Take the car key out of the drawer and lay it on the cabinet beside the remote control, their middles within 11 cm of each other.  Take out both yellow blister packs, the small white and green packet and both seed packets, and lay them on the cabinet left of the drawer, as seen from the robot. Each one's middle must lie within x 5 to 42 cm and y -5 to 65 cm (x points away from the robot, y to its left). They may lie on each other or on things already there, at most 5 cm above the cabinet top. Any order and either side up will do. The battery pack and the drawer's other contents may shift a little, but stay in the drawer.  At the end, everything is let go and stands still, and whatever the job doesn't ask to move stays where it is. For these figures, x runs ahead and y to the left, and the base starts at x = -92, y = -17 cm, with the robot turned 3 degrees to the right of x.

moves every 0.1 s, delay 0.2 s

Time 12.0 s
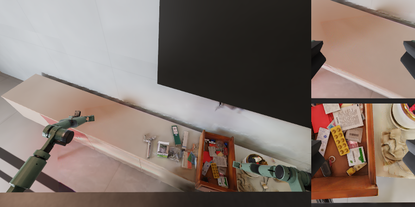C550 R632726319512593534594500466077e610636214 L391698394503569573600497498077e384643254 E500548

B521503510
B521503510
B521503510
B520504510
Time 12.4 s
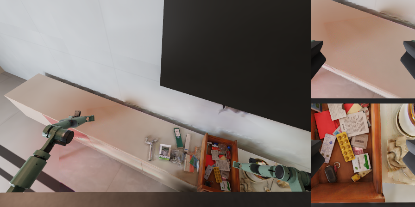C549 R628727323512593534595500468077e607636218 L387698395502569573600497500077e381643255 E500548

B520504509
B520504509
B520503510
B521503510
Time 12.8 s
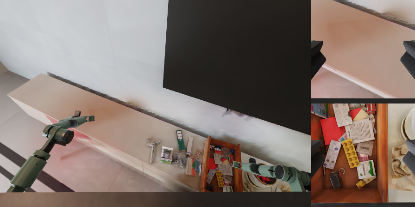C549 R631725325512593535595500468077e611635220 L390697396502569573600497500077e385642256 E500548

B516502507
B511502505
B506501503
hold
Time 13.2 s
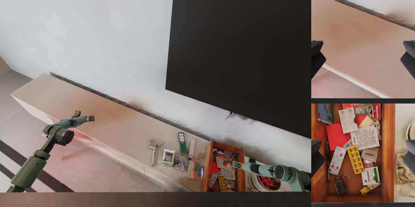C549 R632726322512593534595500468077e611636216 L391698393502569573600497500077e385643253 E500548

hold
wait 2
R499500498499500500491
R498500497498501500491
R497500497497501501493
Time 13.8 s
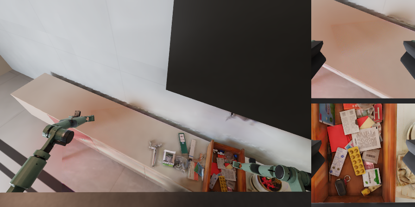C549 R629726325512593534594500467077e607635220 L388697399502569573600497499077e382642259 E500548

R497500498
Re507500500
Re507499500
hold
